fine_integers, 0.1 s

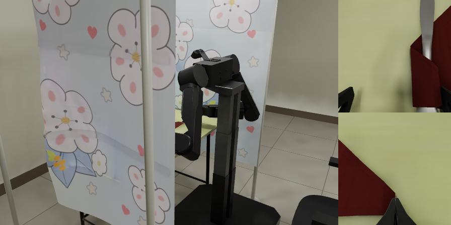R 305 -203 30, 83 3 -56, 4 -100 0, 0. L 303 446 26, 64 18 -74, 2 -98 -21, 100. Camera -757 1456 795, 55 -76 -34, -81 -59 0
30533,-20277,2987,-27586,-567,-14604,9,30315,44568,2604,-27537,758,-10086,9953

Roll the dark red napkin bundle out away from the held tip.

29949,-20578,1815,-27923,-498,-14176,0,30498,46124,2663,-27444,595,-9875,9922
